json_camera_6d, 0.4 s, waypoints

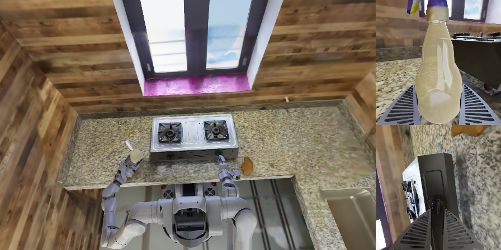R 229 239 1396, -3 -41 91, -9 91 40, 25. L -397 249 1525, 37 -62 69, 93 30 -22, 96. Camera 1446, -2 -54 -84
{"right": {"position": [0.229, 0.239, 1.396], "rotation": [0.995, 0.073, 0.062, -0.092, 0.910, 0.404], "gripper": 0.025}, "left": {"position": [-0.397, 0.249, 1.525], "rotation": [0.070, -0.723, -0.687, 0.928, 0.301, -0.221], "gripper": 0.096}}

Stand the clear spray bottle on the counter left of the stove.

{"right": {"position": [0.229, 0.238, 1.396], "rotation": [0.995, 0.075, 0.064, -0.094, 0.910, 0.405], "gripper": 0.025}, "left": {"position": [-0.397, 0.249, 1.525], "rotation": [0.074, -0.723, -0.687, 0.927, 0.304, -0.220], "gripper": 0.062}}
